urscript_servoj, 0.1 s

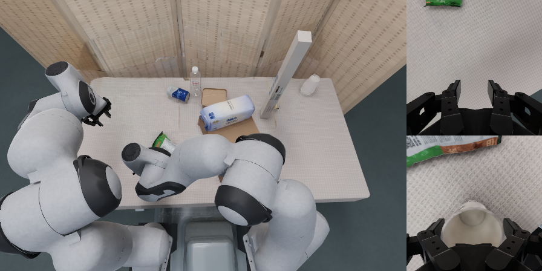R joints 37 27 24 -121 -18 144 77, 275 252 58, -2 -1 -100, -75 -66 2, 85. L joints -3 2 26 -126 -1 128 102, 493 454 226, 0 0 -100, -83 56 0, 40. Camera 45 13 1062, 40 0 -92, -1 -100 -1
servoj([0.6456, 0.4790, 0.4154, -2.1121, -0.3074, 2.5117, 1.3360]) # right
rq_move(0) # right
servoj([-0.0575, 0.0380, 0.4609, -2.1995, -0.0226, 2.2289, 1.7878]) # left
rq_move(135) # left

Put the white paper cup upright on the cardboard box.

servoj([0.6668, 0.4742, 0.3941, -2.1233, -0.3179, 2.5427, 1.3542]) # right
